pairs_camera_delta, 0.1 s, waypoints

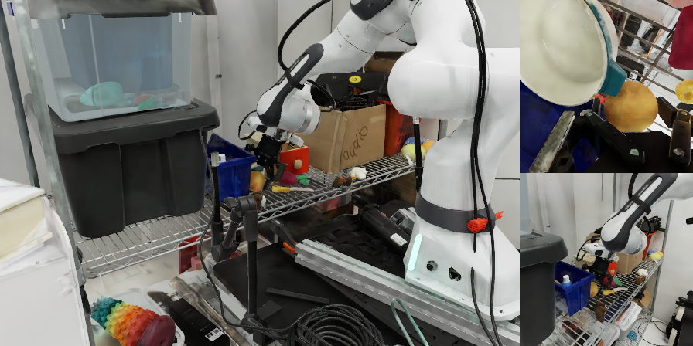R -16 29 1410, -36 86 37, 79 49 -37, 78. Camera 569, -1 -93 -37

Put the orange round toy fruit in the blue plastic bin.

position x=+2 y=-2 z=-3 rotation rx=-0.1 ry=+0.3 rz=+0.1 grip=-1
